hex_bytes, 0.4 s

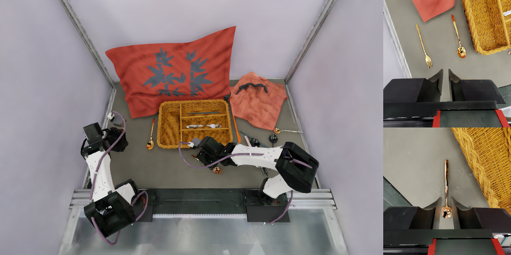R 44 925 330, -42 87 26, 54 1 84, 26. L -354 825 403, 19 71 68, 96 -1 -26, 15. Camera 963, -3 86 50, 100 4 0

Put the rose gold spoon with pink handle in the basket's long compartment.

7CA800853800800800B4C800800800800800800D40
